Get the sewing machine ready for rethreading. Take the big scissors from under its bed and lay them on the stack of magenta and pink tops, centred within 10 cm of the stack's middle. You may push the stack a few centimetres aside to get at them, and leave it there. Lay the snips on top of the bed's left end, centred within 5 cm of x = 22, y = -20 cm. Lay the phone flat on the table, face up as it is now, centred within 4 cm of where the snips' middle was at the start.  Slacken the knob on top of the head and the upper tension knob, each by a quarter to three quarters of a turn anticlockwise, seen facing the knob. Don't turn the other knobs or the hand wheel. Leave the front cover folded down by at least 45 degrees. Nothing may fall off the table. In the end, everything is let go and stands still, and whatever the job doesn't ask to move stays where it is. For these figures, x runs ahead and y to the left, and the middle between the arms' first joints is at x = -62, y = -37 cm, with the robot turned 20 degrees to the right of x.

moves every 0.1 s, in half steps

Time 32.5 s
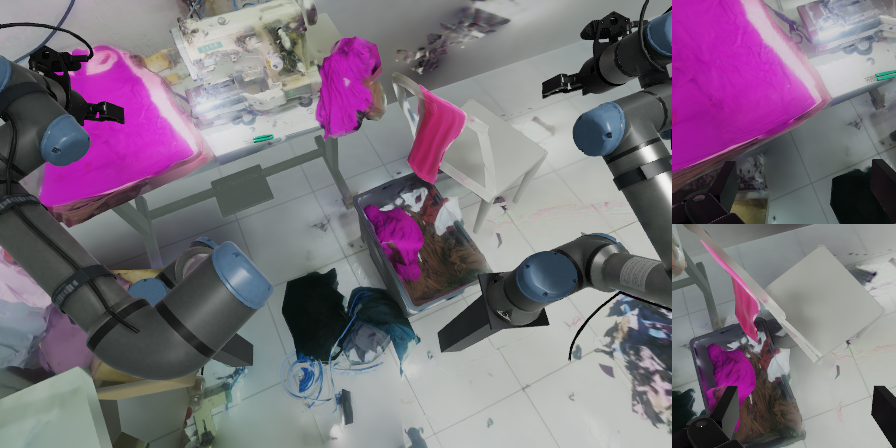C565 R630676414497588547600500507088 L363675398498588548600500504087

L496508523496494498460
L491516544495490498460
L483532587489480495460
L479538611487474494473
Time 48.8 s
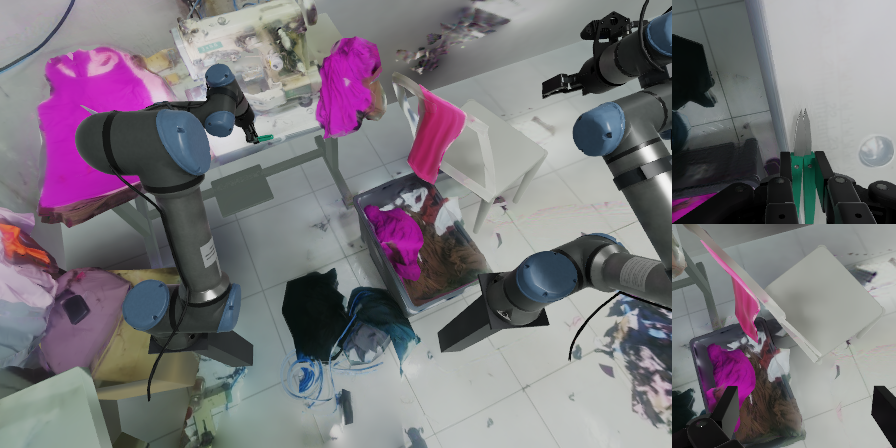C565 R630676414497588547600500507088 L424774461511599507476495597018

L500494500500500500483
hold
hold
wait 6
L498480499
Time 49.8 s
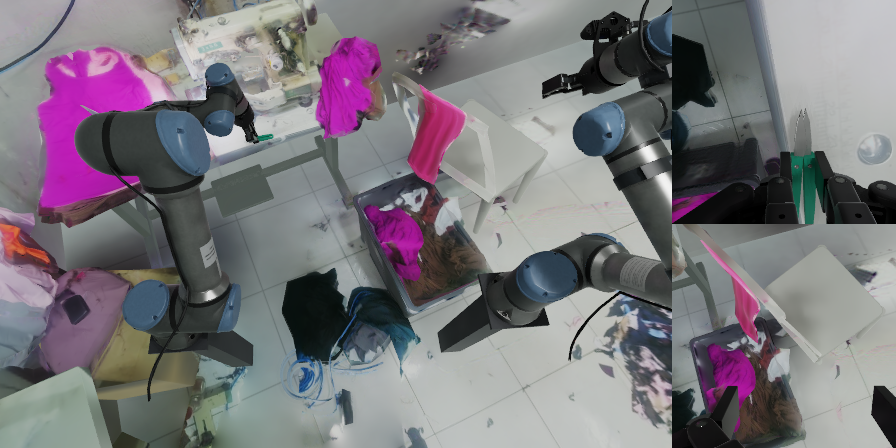C565 R630676414497588547600500507088 L424773461511599507476495597018

L499460497
L484426502503480499490
L468410503503462497490
L443398510507434494490
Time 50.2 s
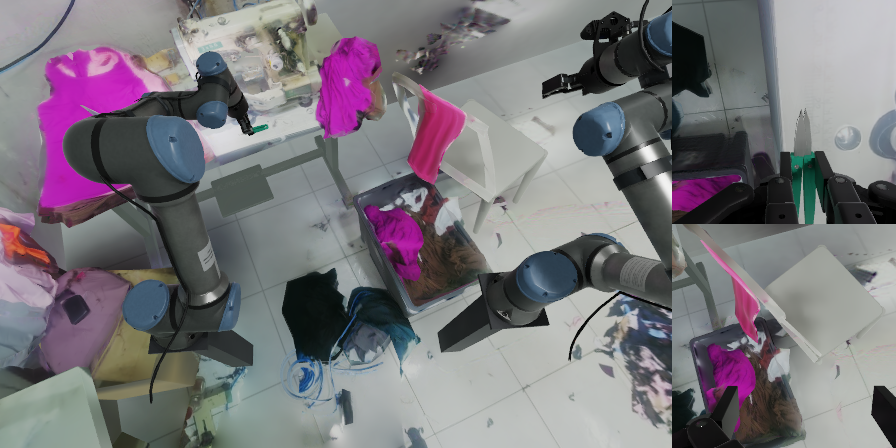C565 R630676414497588547600500507088 L421760462510599511462494592018

L431400513508420493490
L420406517508410493490
L419414514506410492490
L417434518506410492490
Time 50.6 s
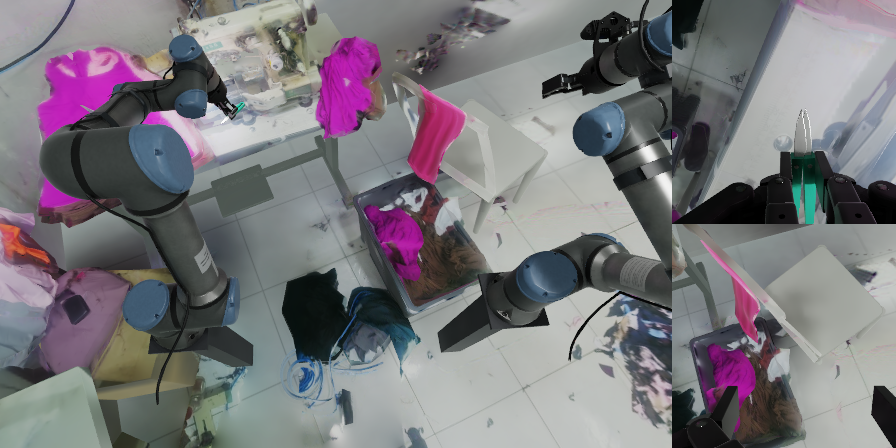C565 R630676414497588547600500507088 L407744464507598520419494559018

L417446524508410493490
L414468531508410493490
L413478533510410493490
L411492537510410493490
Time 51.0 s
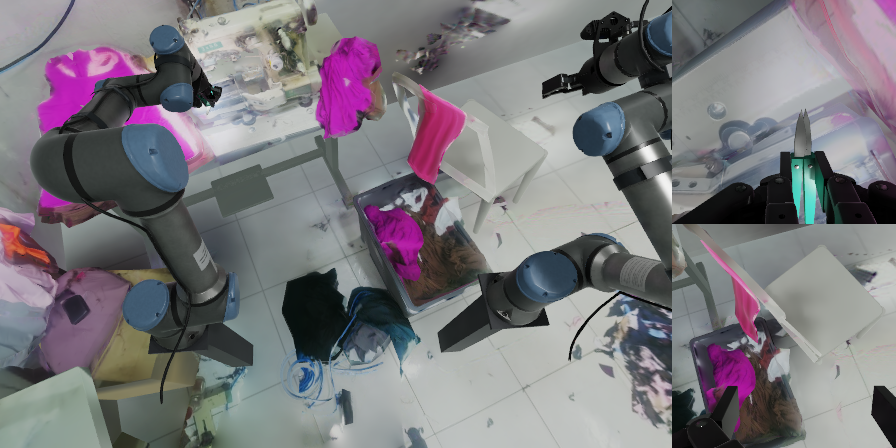C565 R630676414497588547600500507088 L394737469499597526401496513018

L411500537508410493490
L429520541505436494490
L448536542502460496490
L474544534501488498490
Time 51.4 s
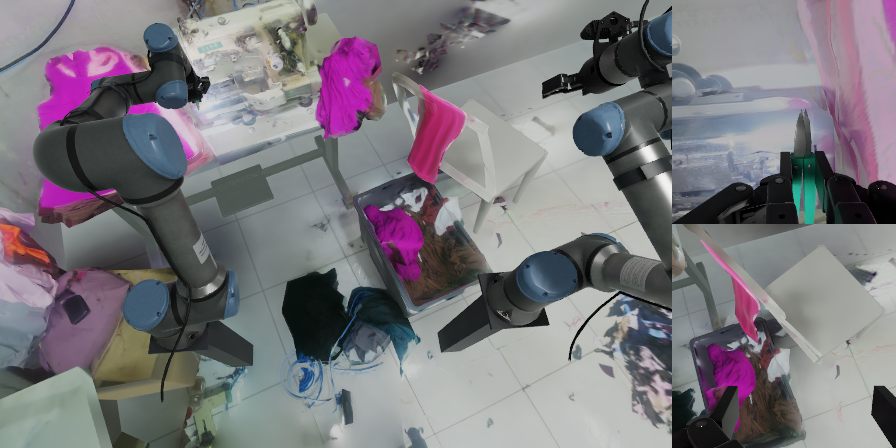C565 R630676414497588547600500507088 L381739476491596528404500470018

L484538526
L495530511
L498528504
L498516499
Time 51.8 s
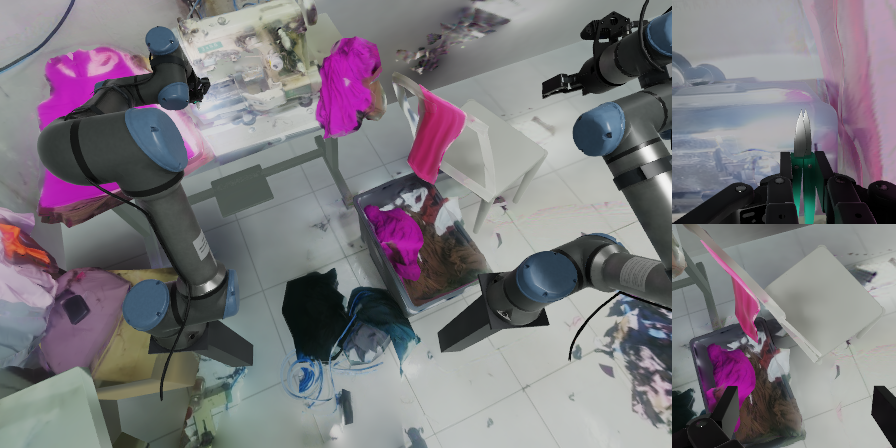C565 R630676414497588547600500507088 L379744480491596528405500468018

L499512497
L499508497
L499508497
L499508497
L499508497
L501506498
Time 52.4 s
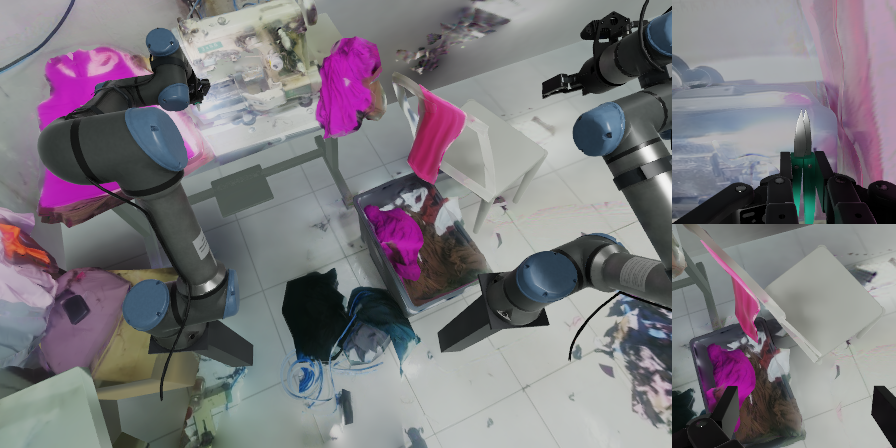C565 R630676414497588547600500507088 L379745479491596528405500468018

L500504500
hold
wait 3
L500500500500500500514
L500500500500500500512
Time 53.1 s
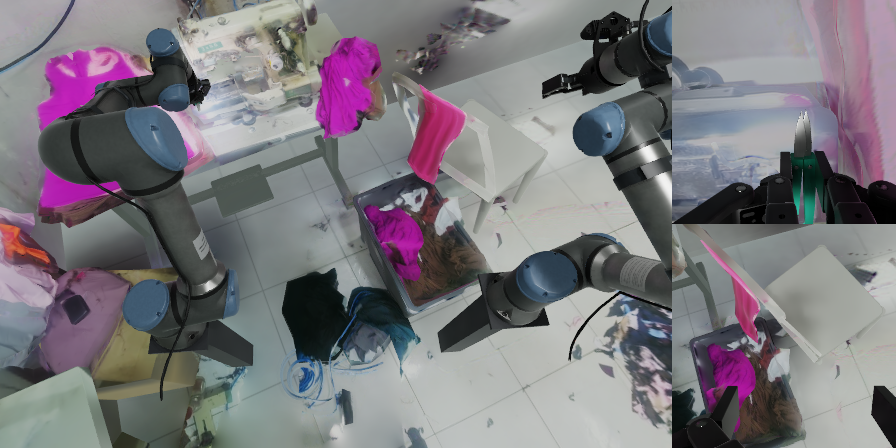C565 R630676414497588547600500507088 L379745479491596528405500468022

L500500500500500500512
hold
L504500500
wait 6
L506484496
L506468492
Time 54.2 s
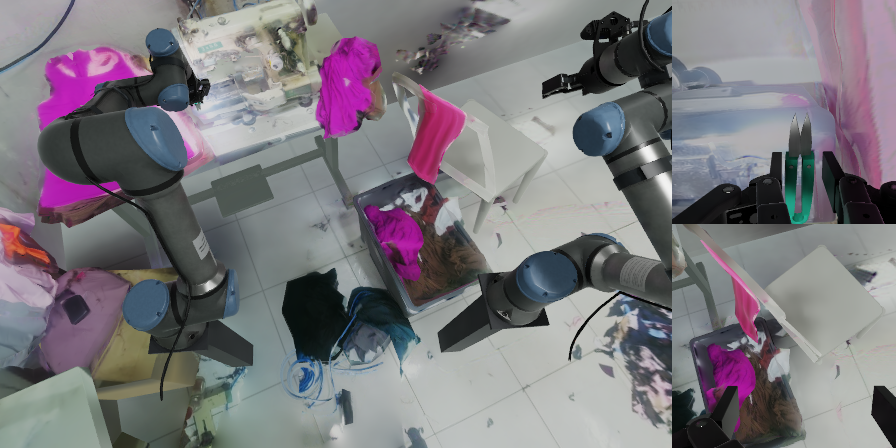C565 R630676414497588547600500507088 L379745479491596527405500468029

L510444478496500498500
L509428471496500500500
L508428468494500499500
L507438470496500500500
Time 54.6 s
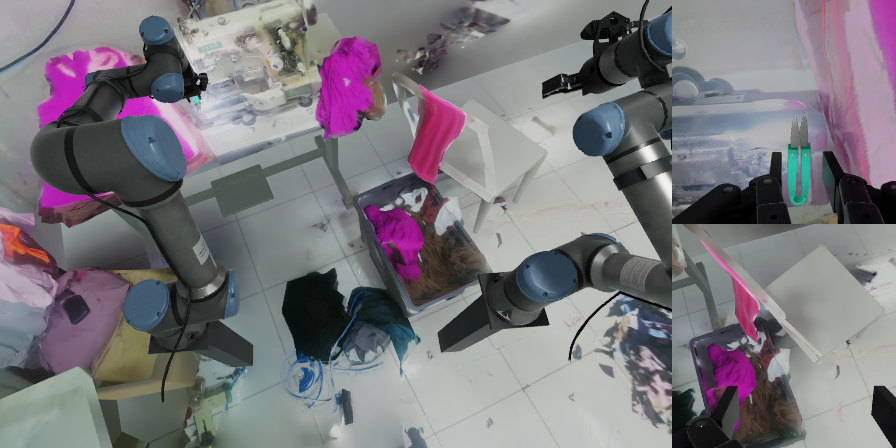C565 R630676414497588547600500507088 L381736474492597524405500468029

L502458481
L501470487498498499500
L499484497
L498488499
